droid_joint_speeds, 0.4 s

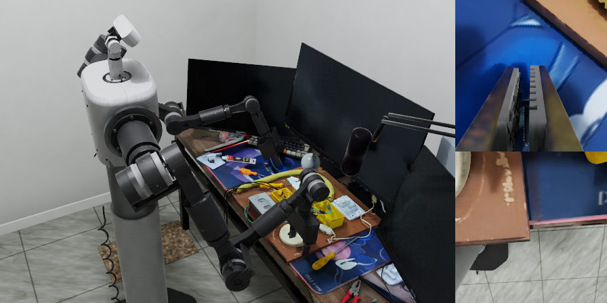R joints -70 76 99 -108 13 131 -6, 471 -416 97, -2 0 -100, 2 -100 0, 80. L joints 38 96 99 50 -18 -80 -148, 657 104 37, 32 -31 -90, -69 -72 1, 5. Camera -205 -1456 1307, 31 77 -56, 93 -37 0

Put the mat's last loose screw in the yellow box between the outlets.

[0.00, 0.00, 0.00, 0.00, 0.00, 0.00, 0.00, 0.00, 0.01, -0.01, 0.00, 0.07, 0.00, -0.06, -0.01, 0.98]
